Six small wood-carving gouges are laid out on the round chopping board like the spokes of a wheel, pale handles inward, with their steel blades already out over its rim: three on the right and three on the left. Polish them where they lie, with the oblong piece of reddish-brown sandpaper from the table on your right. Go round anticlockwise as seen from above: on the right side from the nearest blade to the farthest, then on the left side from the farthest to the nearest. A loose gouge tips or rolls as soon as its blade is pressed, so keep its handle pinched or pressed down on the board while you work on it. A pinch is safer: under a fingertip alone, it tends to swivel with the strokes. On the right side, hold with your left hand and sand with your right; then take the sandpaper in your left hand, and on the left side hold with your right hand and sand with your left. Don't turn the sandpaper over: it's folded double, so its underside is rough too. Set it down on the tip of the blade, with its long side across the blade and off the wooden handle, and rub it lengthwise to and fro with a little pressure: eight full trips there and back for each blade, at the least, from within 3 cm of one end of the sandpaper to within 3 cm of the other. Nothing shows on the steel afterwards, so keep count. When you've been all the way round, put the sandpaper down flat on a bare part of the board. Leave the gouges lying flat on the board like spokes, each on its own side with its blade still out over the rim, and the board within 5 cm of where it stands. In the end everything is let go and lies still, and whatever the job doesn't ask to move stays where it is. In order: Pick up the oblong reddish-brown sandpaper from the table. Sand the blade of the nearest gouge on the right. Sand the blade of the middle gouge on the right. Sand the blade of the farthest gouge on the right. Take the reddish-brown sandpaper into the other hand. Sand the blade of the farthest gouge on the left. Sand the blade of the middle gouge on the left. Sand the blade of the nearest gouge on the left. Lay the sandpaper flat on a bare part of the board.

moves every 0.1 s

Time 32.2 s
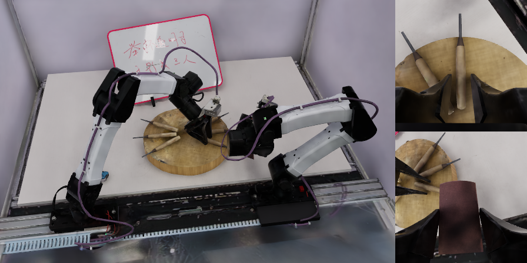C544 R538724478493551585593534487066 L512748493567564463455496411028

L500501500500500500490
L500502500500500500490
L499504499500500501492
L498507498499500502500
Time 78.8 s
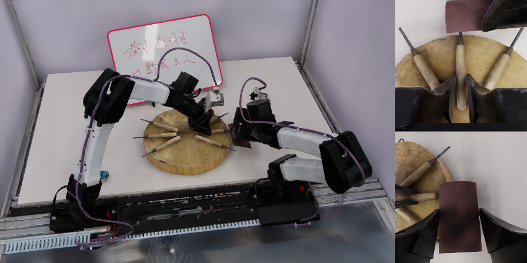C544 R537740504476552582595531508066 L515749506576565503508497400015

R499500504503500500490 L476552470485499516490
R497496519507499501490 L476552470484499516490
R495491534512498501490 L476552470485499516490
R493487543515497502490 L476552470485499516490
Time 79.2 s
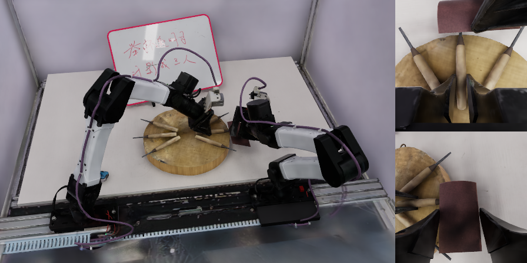C544 R537741509477549584595532508066 L515749506576565503508497400015

R493480549517498502490 L476552470485499516490
R492472549519498503490 L476552470485499516490
R491469550519498503490 L476552470485500516490
R491469539517498503490 L476552470485500516490
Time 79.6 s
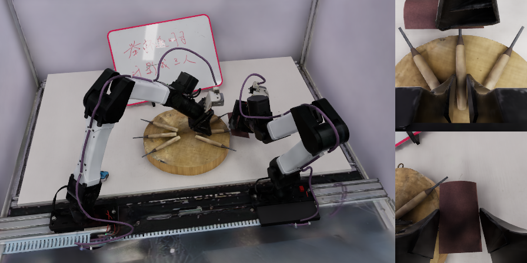C544 R537741520478542588595531509066 L515749505576565503508496400015

R493482520509498501490 L476552470485500516490
R496495501502499501490 L476552470485499516490
R499510489495500499490 L476552470485499516490
R500511489494500499490 L476552470485500516490
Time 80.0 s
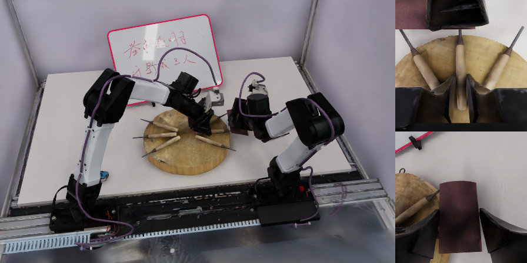C544 R536741522478541589595531510066 L515749505576565503508496400015

R503514476491501498490 L476552470485500516490
R507517465487502497490 L476552470485500516490
R511522453483502496490 L476552470485499516490
R512514448482503495490 L476552470485499516490
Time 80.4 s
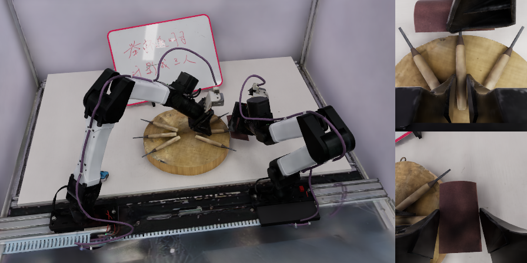C544 R536741514476546586594532509066 L515749506576565503508496400015

R511505447483504495490 L476552470485499516490
R505501466491501497490 L476552470485500516490
R501498489499499499490 L476552470485500516490
R500495518505500500490 L475552470485500516490
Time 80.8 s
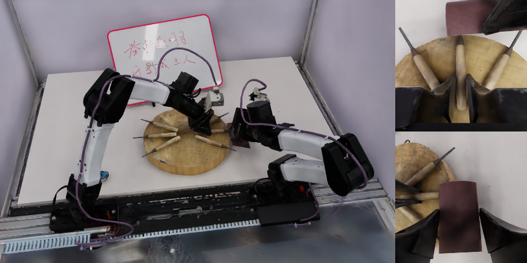C544 R536740504474550583594532510066 L515749506576565503508496400015

R498493535510500501490 L476552470485499516490
R494487544514499502490 L476552470485499516490
R492478548518498503490 L476552470485499516490
R491471550520498503490 L475552470485500516490
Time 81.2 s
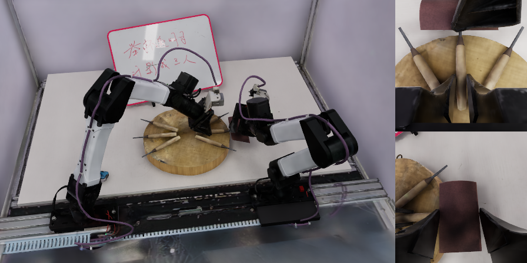C544 R537741515478546586595531508066 L515749505576565503508496400015

R491468550520498503490 L475552470485500516490
R491468540517498503490 L475552470485500516490
R493482520509498502490 L475552470485500516490
R496495501501498501490 L475552470485500516490
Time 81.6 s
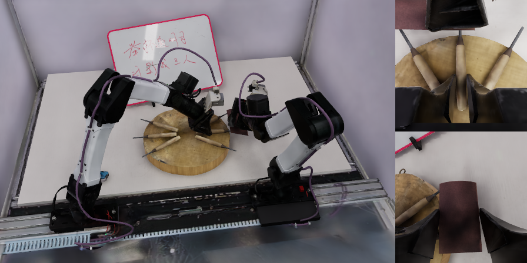C544 R536740522478540589595531510066 L515749505576565503508496400015

R499510489494500499490 L475552470485500516490
R500511489494500499490 L475552470485500516490
R504514477491501498490 L475552470485500516490
R507517465488501497490 L475552470485500516490
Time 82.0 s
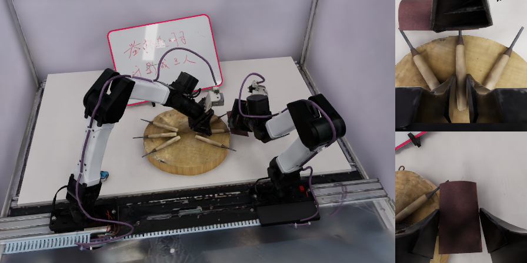C544 R536741520477542588595531509066 L515749505576565503508496400015

R511521453484502496490 L475552470485500516490
R511513448483503495490 L475552470485500516490
R511504448483504495490 L475552470485500516490
R505500467490501497490 L475552470485500516490
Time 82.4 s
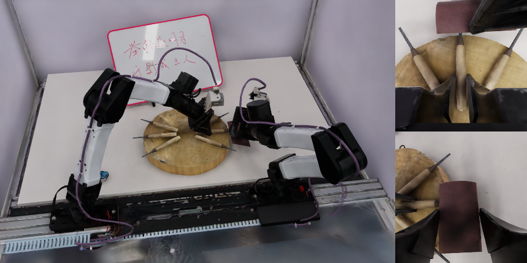C544 R536740506475549584594532509066 L515749506576565503508496400015

R501497489498499499490 L475552470485500516490
R500495518505500500490 L475552470485500516490
R497491535510500501490 L475552470485500516490
R494485545515499502490 L475552470485500516490
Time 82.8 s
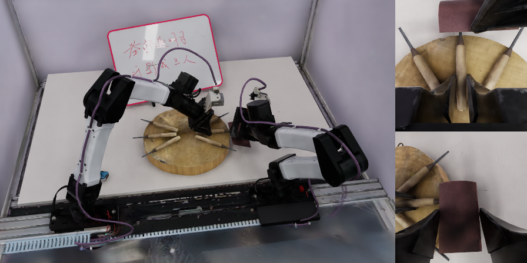C544 R537741509477550584595531507066 L515749505576565503508496400015

R491477549518498503490 L475552470485500516490
R490470551520497503490 L475552470485500517490
R491467551520498503490 L475552470485500517490
R491467540517497503490 L475552470485500517490
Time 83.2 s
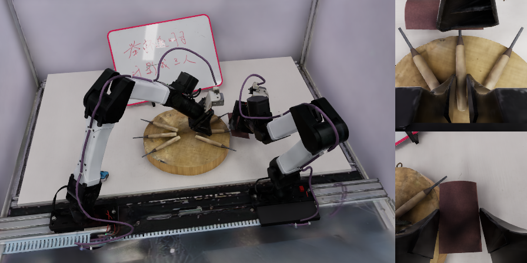C544 R537742520478542588595530509066 L515749505576565503508496400015

R493481520509498502490 L475552470485500517490
R495495502502499501490 L475552470485500517490
R499510490495500500490 L475552470485500517490
R500511490494500499490 L475552470486500517490
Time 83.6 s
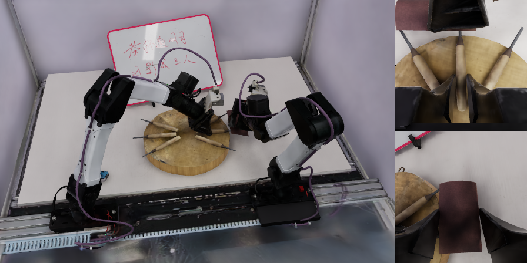C544 R536741522478541588595531510066 L515749505576565503508495400015

R503513477491501498490 L475552470485500517490
R507516465488502497490 L475552470486500517490
R510520453484502496490 L475552470486500517490
R512513449483503496490 L475552470486500517490
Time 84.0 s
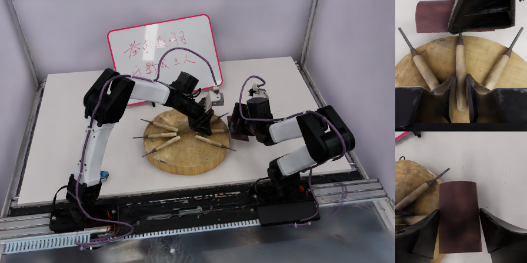C544 R536741514476546586594531509066 L515749505576565503508495400015

R511504448483504495490 L475552470485500517490
R505500467491501497490 L475552470485500517490
R501496489499499499490 L475552470485500517490
R500494518506500500490 L475552470485500517490
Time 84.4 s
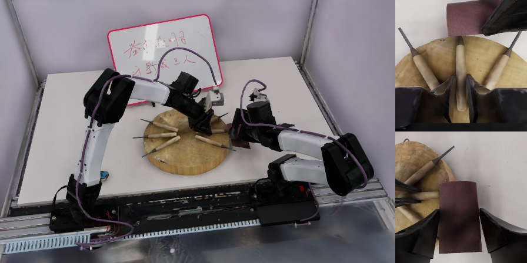C544 R536740504474550583594532510066 L515749505576565503508496400015

R498492535510500501490 L475552470485500517490
R494486544514499502490 L475552470486500517490
R492477549518498503490 L475552470486500517490
R490470551520498503490 L475552470486500517490
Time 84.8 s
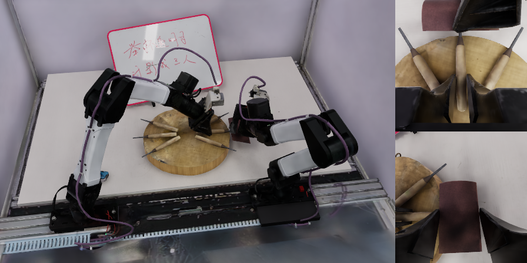C544 R537742515478546586595530508066 L515749505576565503508495400015

R490466552520498503490 L475552470486500517490
R491467542517498503490 L475552470486500517490
R493480521510498502490 L475552470486500517490
R496494502502499501490 L475552470486500517490
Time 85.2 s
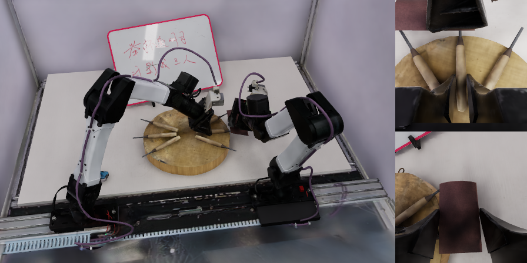C544 R536741522478540589595530510066 L515749505576565503508495400015

R499509490495500500490 L475552470486500517490
R500511489495500499490 L475552470486500517490
R503514477491501498490 L475552470486500517490
R506515465488501497490 L475552470486500517490
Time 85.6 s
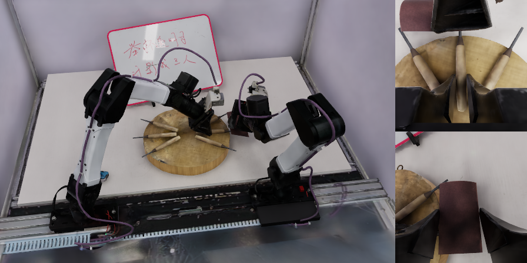C544 R536742520478543588595531509066 L515749505576565503508495400015

R510519453484502496490 L475552470486500517490
R511512448483503496490 L475552470486500517490
R511503448484504496490 L475552470486499517490
R506500468491501498490 L475552470486500517490
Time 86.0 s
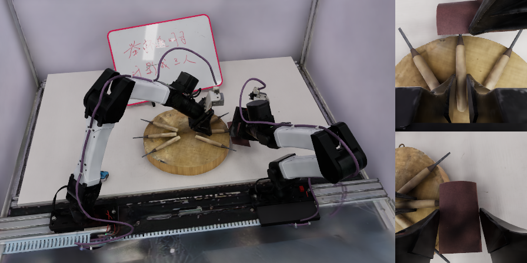C544 R536741506475550583594532509066 L515749505576565503508495400015

R502497490499499500490 L475552470486500517490
R500494518506500500490 L475552470486500517490
R496492535510499500490 L475552470486500517490
R493486544515498502490 L475552470486499517490
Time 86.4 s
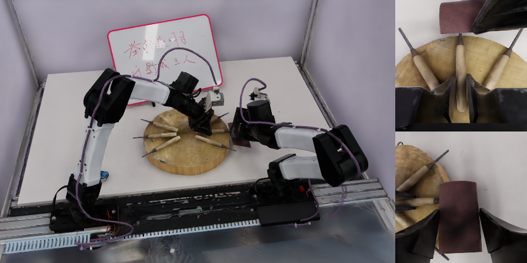C544 R537742509477550584595531508066 L515749505576565503508495400015

R491477550518498503490 L475552470486499517490
R491469551520498503490 L475552470486500517490
R491466551520498503490 L475552470486500517490
R491466541518498503490 L474552470486500517490
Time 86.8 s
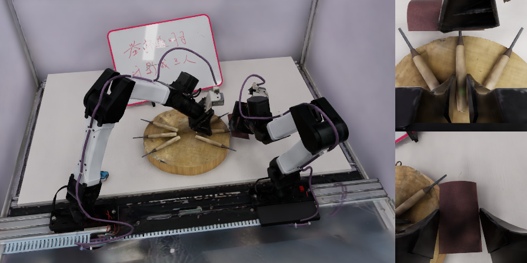C544 R537742520478543588595530509066 L515749505576565503508495400015

R493479522510499502490 L474552470486500517490
R495493503503499501490 L475552470486500517490
R498508491495500500490 L475552470486500517490
R500509491495500500490 L474552470486500517490
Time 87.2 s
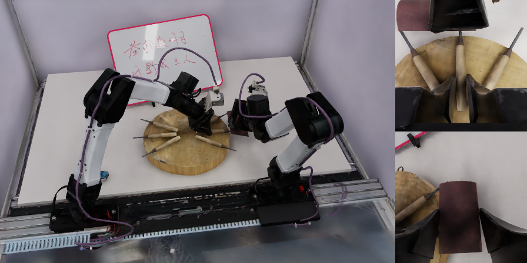C544 R537742522478542588595530510066 L515749505576565503508495400015

R503512478491501499490 L474552470486500517490
R507515465488502497490 L474552470486500517490
R510519454485502496490 L474552470486500517490
R511511449484503496490 L474552470486500517490
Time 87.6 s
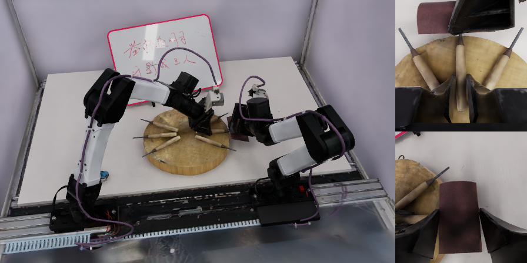C544 R536742513476546585594531509066 L515749505576565503508495400015

R511503448484504496490 L474552470486500517490
R507484466489498496490 L475552470486500517490
R504468486495493497490 L474552470486500517490
R505474502498497498490 L474552470486499517490
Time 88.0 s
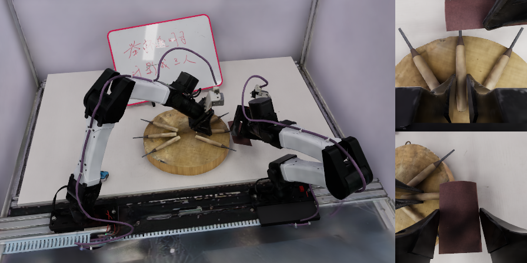C544 R537735505474550582594533510066 L515749505576565503508495400015

R503489504499499498490 L474552470486500517490
R500504500500500499490 L474552470486500517490
R500504501 L475552470486500517490
R500505502502502499490 L474552470486500517490
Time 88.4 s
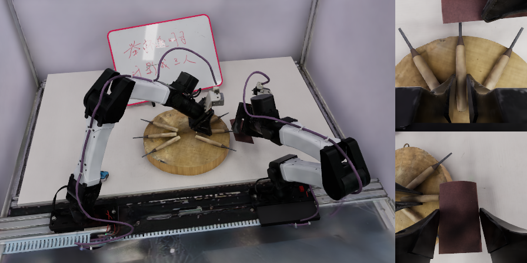C544 R538736505475552582594532509066 L515749505576565503508495400015

R500503504503504500490 L474552470486500517490
R501502505503505500490 L474552470486500517490
R503501506503506500490 L474552470486500517490
R503498507503505501490 L475552470486500517490
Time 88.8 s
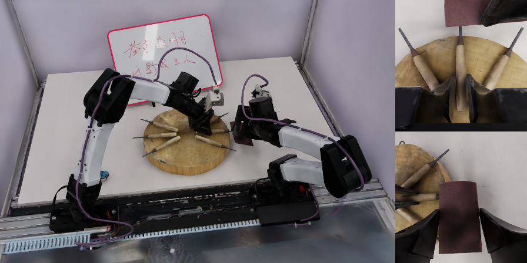C544 R538738505477552582595531507066 L515749505576565503508495400015

R502496506503504501490 L474552470486499517490
R501495505503503501490 L474552470486500517490
R501495505503503501490 L474552470486500517490
R501495505503503500490 L474552470486500517490
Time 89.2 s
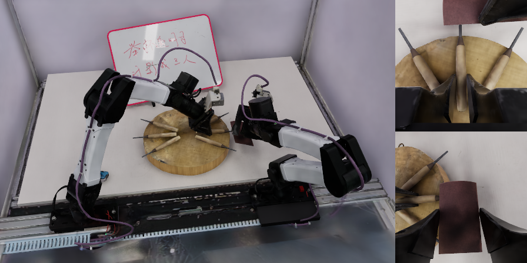C544 R539738505478552583595531506066 L515749505576565503508495400015

R501496504502502500490 L474552470486500517490
R500498503 L474552470486500517490
R501499502 L474552470486500517490
L475552470486500517490
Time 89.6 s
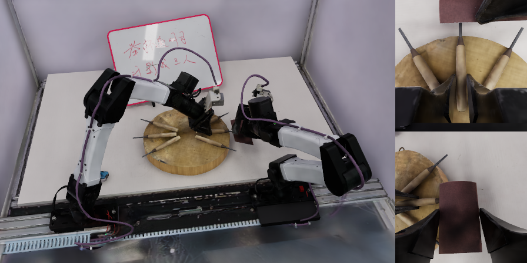C544 R539737506479551584595531505066 L515749505576565503508495400015

L474552470486500517490
L474552470486500517490
R503487508505499501490 L474552470486500517490
R507474516511498502490 L474552470486499517490
R508465521514496503490 L474552470486500517490
R504468517512495502490 L475552470486500517490
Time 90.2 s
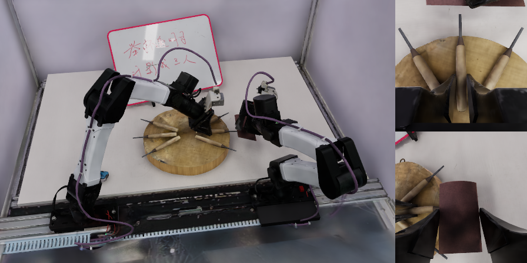C544 R543734510482545587595532503066 L515749505576565503508495400015

R494484505506493502490 L474552470486500517514
R487497497501493501490 L474552470486500517500
R487503494498495501490 L474552470486500517500
R488507492497496501490 L474552474487498517495
